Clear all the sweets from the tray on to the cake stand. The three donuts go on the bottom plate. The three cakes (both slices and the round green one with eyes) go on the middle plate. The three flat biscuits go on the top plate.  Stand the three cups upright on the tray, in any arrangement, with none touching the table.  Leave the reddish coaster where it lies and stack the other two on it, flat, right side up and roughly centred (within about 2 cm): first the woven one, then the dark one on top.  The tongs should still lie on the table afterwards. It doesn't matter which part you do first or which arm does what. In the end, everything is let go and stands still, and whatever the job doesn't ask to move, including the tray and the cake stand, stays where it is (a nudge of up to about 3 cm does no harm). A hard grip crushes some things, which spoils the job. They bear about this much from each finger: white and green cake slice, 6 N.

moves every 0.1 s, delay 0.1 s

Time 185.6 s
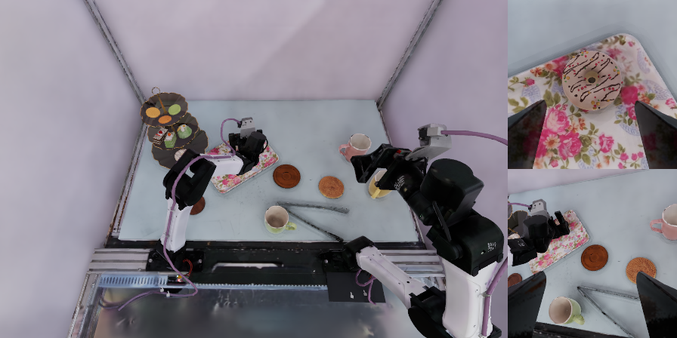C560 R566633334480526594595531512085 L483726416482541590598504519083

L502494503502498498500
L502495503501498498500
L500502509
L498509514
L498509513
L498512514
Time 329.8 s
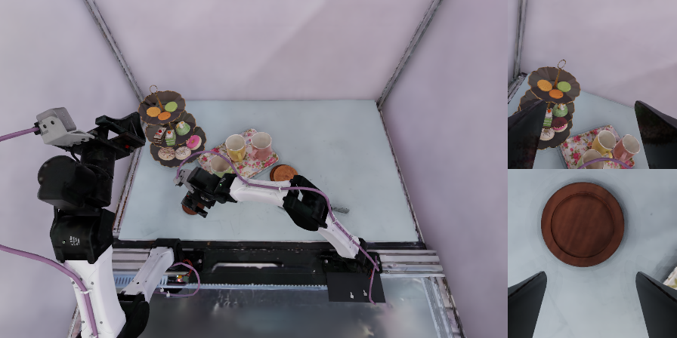C560 R444728347441577523537500593084 L421609346486488598593465509084

R492487500502498503500 L493472486512496499500
R492487500502498503500 L490472486512494499500
R493489500501498503500 L491472486512495500500
R493490499501498503500 L491472486512495500500
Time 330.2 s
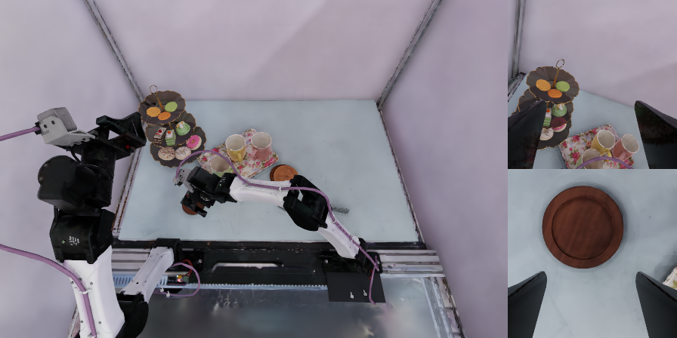C560 R443728347440576523536500593084 L421609346487488598593465508084

R493490499501498503500 L490472486512494500500
R494490500501498503500 L491472486512495499500
R494489500501498503500 L492472486512495499500
R494490500501498503500 L491472486512495500500
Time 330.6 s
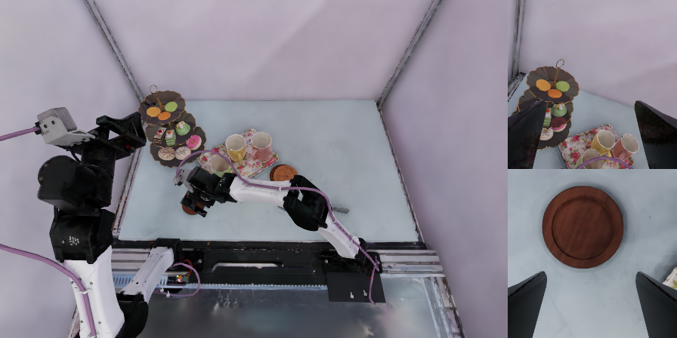C560 R443728347440576523536500593084 L421609346487488598593465508084

R494490500501498502500 L491472486512495499500
R494490500501498503500 L490472486512495500500
R494490500501498503500 L491472486512495500500
R494490500501498503500 L493472486512496500500
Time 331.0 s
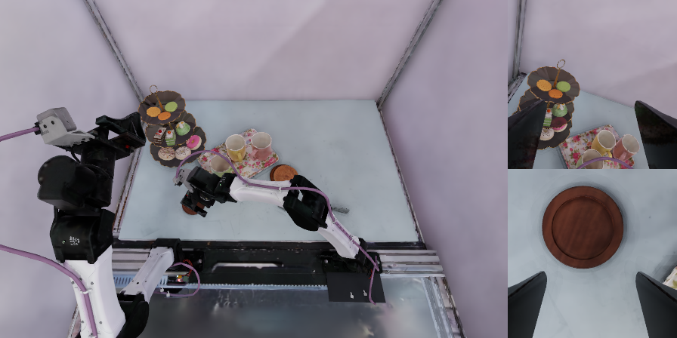C560 R443728347440576523536500593084 L420609346486488598593465509084

R494490500501498503500 L495472486512497499500
R494490500501498502500 L494472486512496499500
R494490499 L494472486512496499500
R495491500 L494472486512496499500
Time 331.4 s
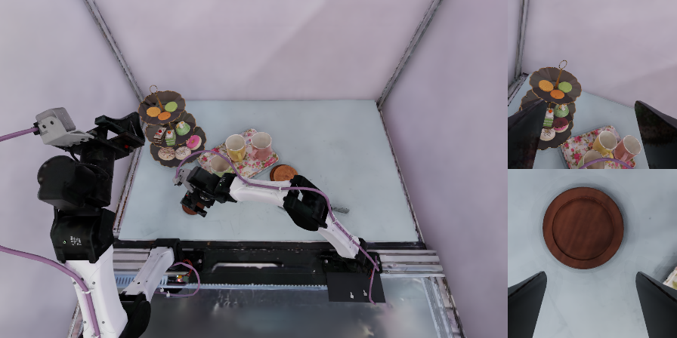C560 R443727347439576523536500593084 L421609346487488598593465508084

R496493499 L491472486512495499500
R498495498 L489472486512494499500
R498495498 L490472486512494499500
R498496498 L492472486512495500500
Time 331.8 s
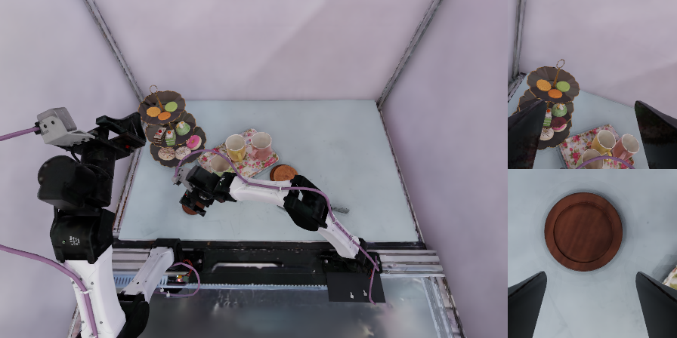C560 R442726347439575524535499594084 L421609346487488598593465508084

R498496498 L493472486512496500500
R498496498 L491472486512495499500
R498496498 L490472486512494499500
R498496498 L491472486512495499500
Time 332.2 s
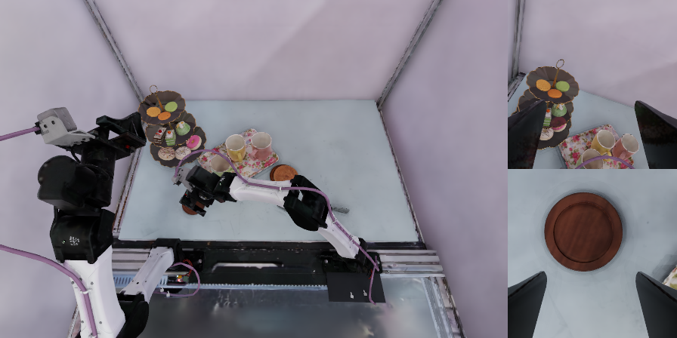C560 R442726347439575524535500594084 L421609346487488598593465508084

R498496499 L492472486512495499500
R498496499 L491472486512495499500
R500498499 L492472486512495500500
L491472486512495499500
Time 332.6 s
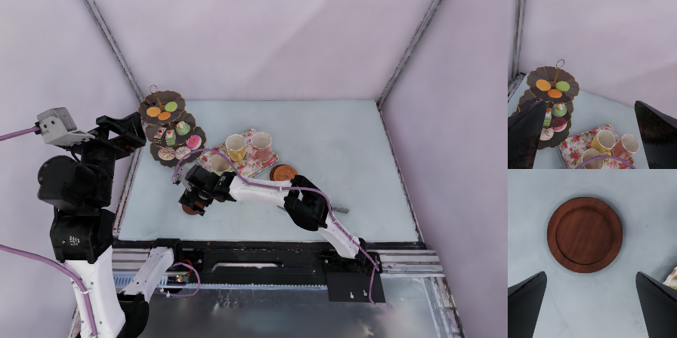C560 R441725347438574524535500594084 L421609346487488598593465508084

R502502498 L491472486512495499500
R502502498 L491472486512495499500
R502502498 L492472486512495500500
R502502498 L493472486512496500500
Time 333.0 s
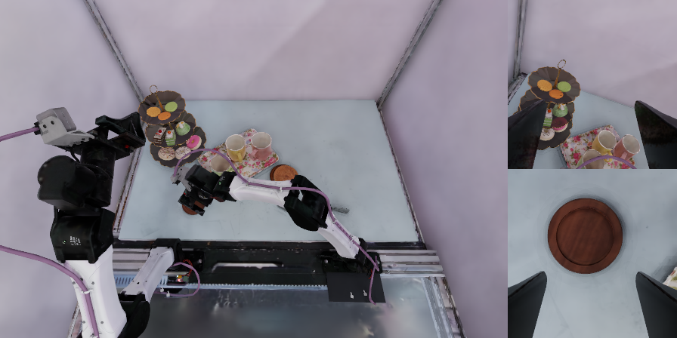C560 R441725347437574523535500594084 L421609346486488598593465508084

R502502498 L493472486512496499500
R502502499 L491472486512495499500
R502502499 L492472486512495499500
R502501500 L493472486512496499500
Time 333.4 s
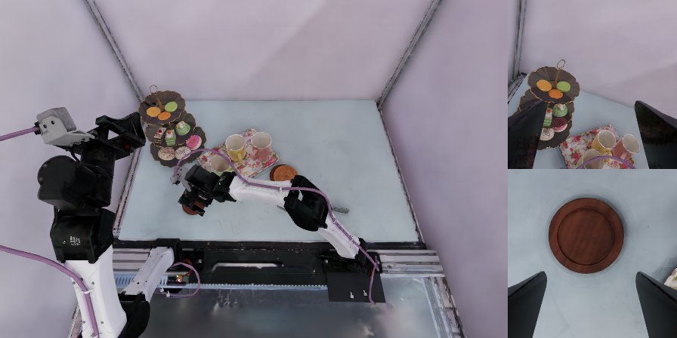C560 R441725347437574523535500594084 L421609346487488598593465508084

L493472486512496499500
L492472486512495499500
L493472486512496499500
L493472486512495499500
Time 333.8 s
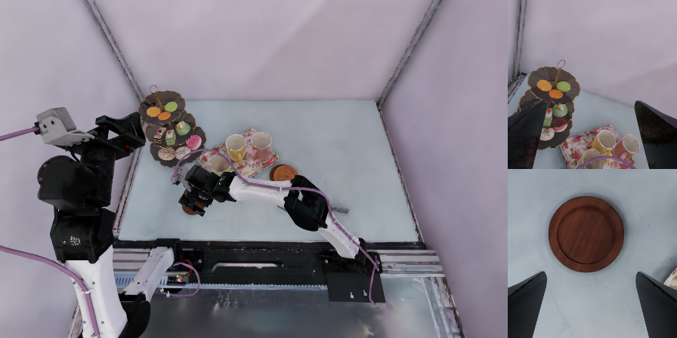C560 R442725347438575523535500594084 L421609346487488598593465508084

L492472486512495499500
L491472486512495499500
L488472486512493499500
L489472486512493499500
L493472486512496500500
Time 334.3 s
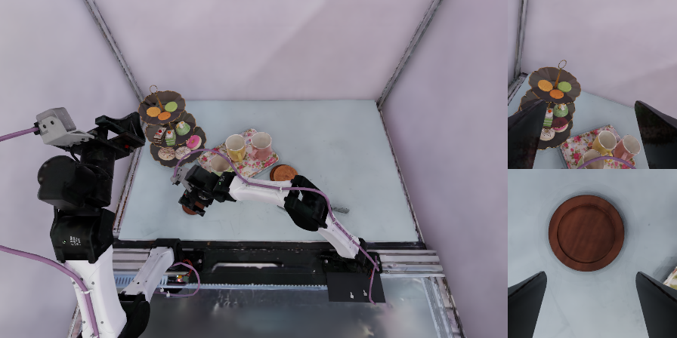C560 R442725347438575523535500594084 L421609346486488598593465508084

L491472486512495499500
L487472486512493500500
L491472486512495500500
L494472486512496500500
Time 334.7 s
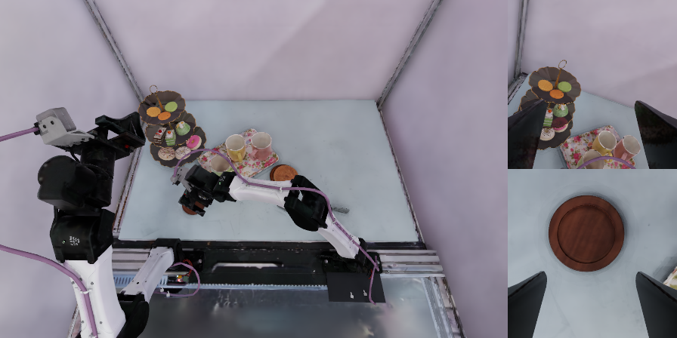C560 R442725347438575523534500594084 L421609346486488598593465509084

L494472486512496500500
L492472486512496499500
L489472486512494500500
L489472486512494500500
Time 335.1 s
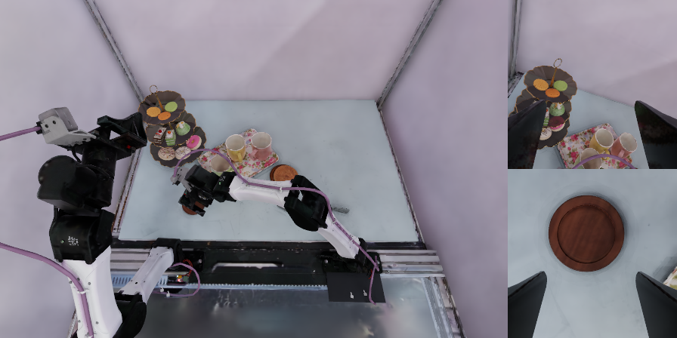C560 R442725347438575523534500594084 L421609346487488598593465508084

L494472486512496500500
L495472486512497499500
L493472486512496499500
L490472486512494499500
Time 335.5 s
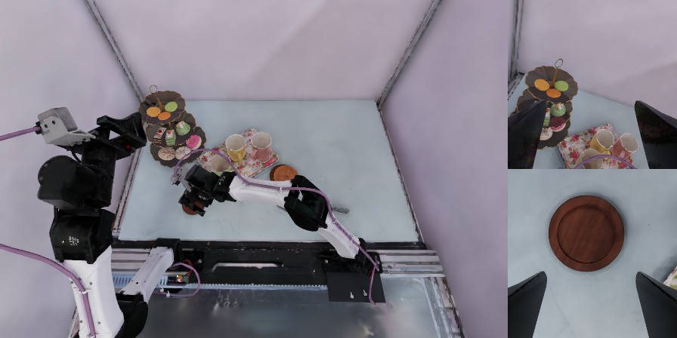C560 R442725347438575523534500594084 L422609346488488599593465507084

L490472486512494499500
L490472486512495499500
L490472486512494500500
L490472486512495500500
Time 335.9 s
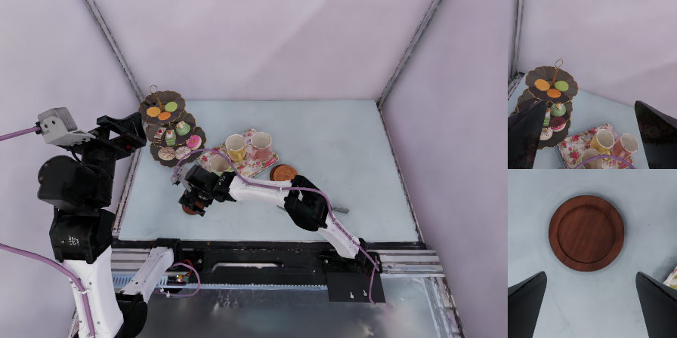C560 R442725347438575523534500594084 L421609346487488598593465508084

L494472486512496500500
L492472486512496499500
L493472486512496499500
L492472486512495499500
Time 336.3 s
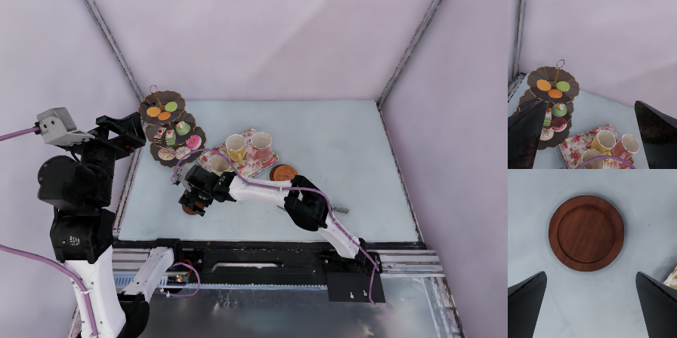C560 R442725347438575523534500594084 L421609346487488598593465508084

L494472486512496500500
L493472486512496499500
L490472486512494499500
L490472486512494499500
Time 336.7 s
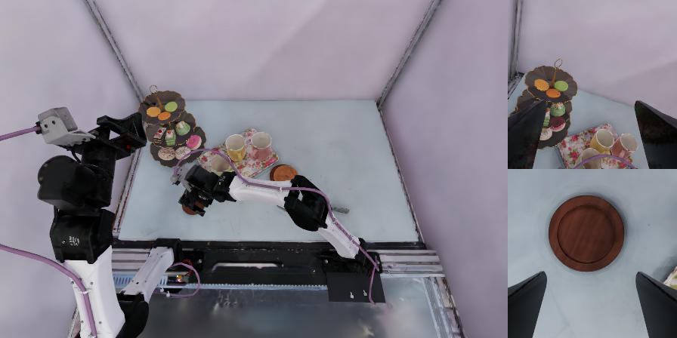C560 R442725347438575523534500594084 L421609346488488599593465507084

R498507498 L492472486512495500500
R495512496 L491472486512495499500
R495513496 L490472486512494499500
R494515496 L490472486512494499500
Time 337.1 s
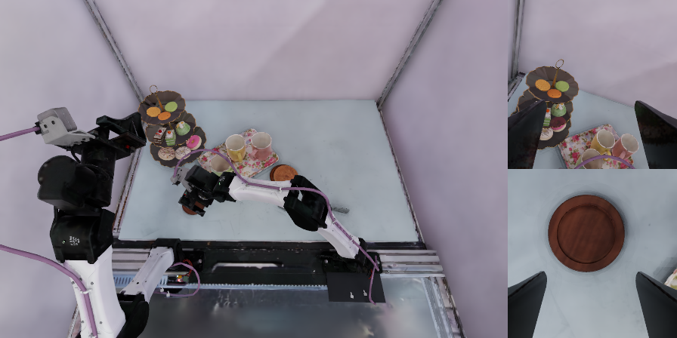C560 R442726347438575523534500594084 L421609346488488598593465507084

R493513496 L491472486512495500500
R493511496 L491472486512495499500
R493510496 L491472486512495499500
R494511496 L493472486512495499500
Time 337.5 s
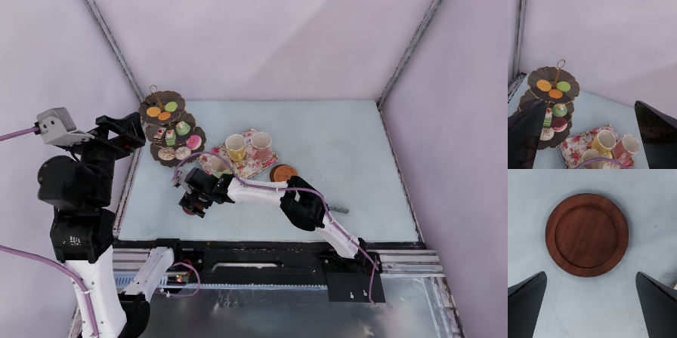C560 R441729347439576522534500594084 L421609346487488598593465508084

R494513497 L494472486512496500500
R495512497 L492472486512495499500
R496511496 L488472486512493500500
R497509496 L487472486512493500500
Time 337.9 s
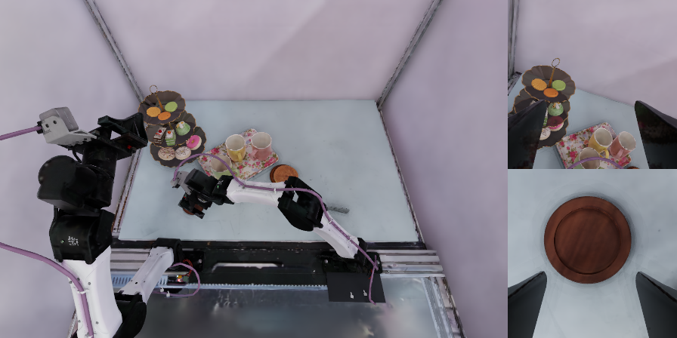C560 R440732347439576522534500594084 L422609346490488599593465506084

R497506496 L488472486512493500500
R497506496 L488472486512494500500
R498506495 L491472486512495500500
R498507495 L491472486512495500500
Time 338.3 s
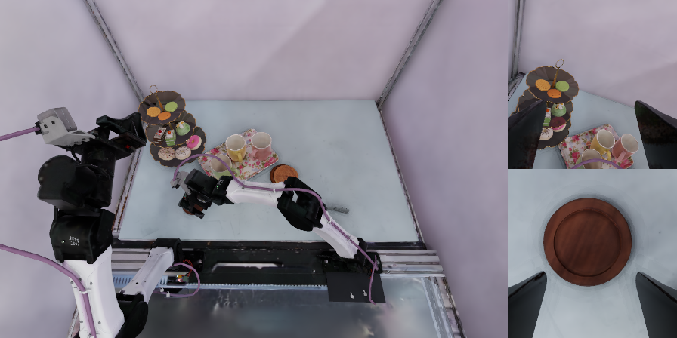C560 R440732347438575523534500594084 L421609346487488598593465508084

R499507495 L494472486512496500500
R499507495 L494472486512496499500
R499507496 L493472486512496499500
R499507496 L490472486512494499500
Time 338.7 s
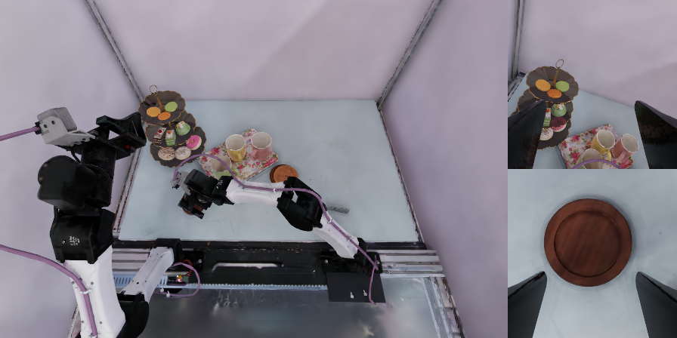C560 R439732347438575523534500594084 L421609346488488599593465507084

R499507495 L490472486512494499500
R499507495 L491472486512495500500
R499507495 L491472486512495499500
R499507496 L491472486512495499500
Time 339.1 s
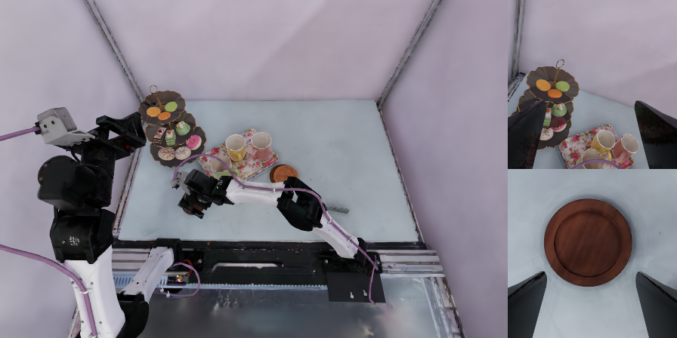C560 R439732347438575523534500594084 L421609346487488598593465508084

R499507495 L493472486512495499500
R500507496 L493472486512496500500
R500507496 L492472486512495500500
R501507497 L489472486512494500500
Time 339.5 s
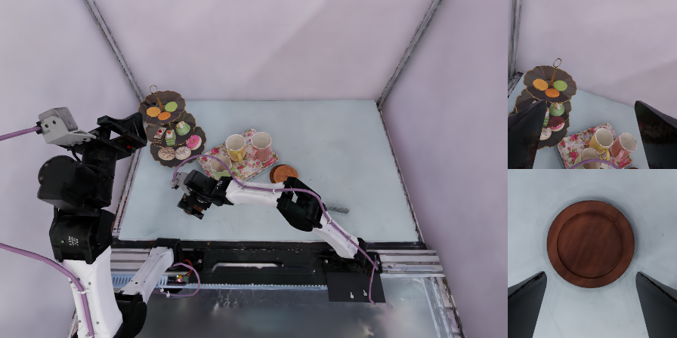C560 R439732347437575523534500594084 L422609346488488599593464507084

R501507497 L490472486512495500500
R501507497 L490472486512494500500
R501507497 L492472486512495500500
R501507497 L495472486512497499500
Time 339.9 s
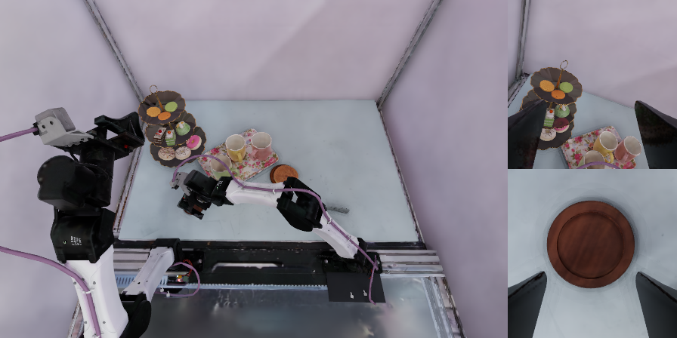C560 R439732347437575523534500594084 L420609346486488598593465509084

R501507497 L491472486512495499500
R502507497 L489472486512494499500
R502507497 L491472486512495500500
R503505498 L493472486512496500500
